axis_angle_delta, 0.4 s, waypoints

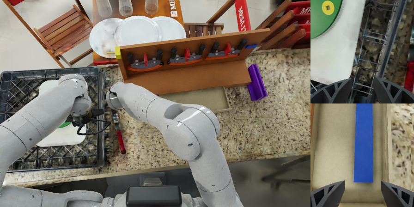R 387 19 81, 7 -38 -92, -99 -16 -1, 42. L 301 272 176, -14 15 -98, 28 -94 -18, 36. Camera 137 4 974, 30 -1 -95, 0 -100 1

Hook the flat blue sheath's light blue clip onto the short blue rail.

right position: 0.1 -1.9 -4.2; rotation: -0.18 0.41 -0.89 0.6; gripper: 4.1
left position: 0.0 0.0 0.0; rotation: -0.57 -0.55 0.62 0.1; gripper: 3.6
